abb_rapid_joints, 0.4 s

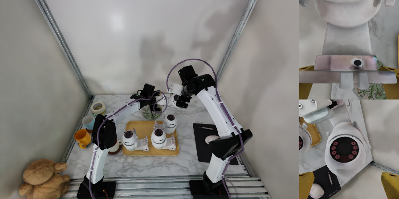R joints 22 103 126 -80 12 -55, 399 -188 328, 56 0 -83, 79 -31 53, 93. L joints -34 126 114 -28 10 63, 486 -68 197, 51 -58 -63, -78 -1 -62, 88. Camera -116 -2 841, 69 1 -72, -1 -100 -2
T_ROB_R: MoveAbsJ [22.3,103.4,126.2,-80.2,12.1,-54.6], vmax, fine, tool0;
T_ROB_R: g_MoveTo 92.8;
T_ROB_L: MoveAbsJ [-33.9,125.9,114.4,-28.2,10.2,63.2], vmax, fine, tool0;
T_ROB_L: g_MoveTo 87.8;

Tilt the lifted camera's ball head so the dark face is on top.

T_ROB_R: g_MoveTo 93.0;
T_ROB_L: MoveAbsJ [-33.8,124.9,114.3,-28.4,9.9,63.2], vmax, fine, tool0;
T_ROB_L: g_MoveTo 47.2;
